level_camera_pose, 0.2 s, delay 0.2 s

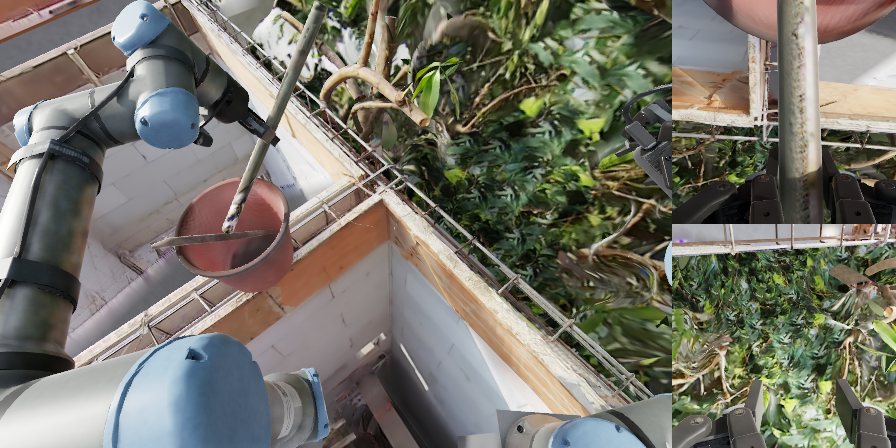R 391 440 344, 5 89 46, -55 -36 75, 51. L -210 500 548, 28 93 25, -65 0 76, 28. Camera 861, -11 84 53, 99 13 0
R598610336505589546445464575051 L448625387528593525435500576028

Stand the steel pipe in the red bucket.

R598610336505589546445464575050 L433661380528593525435500576000
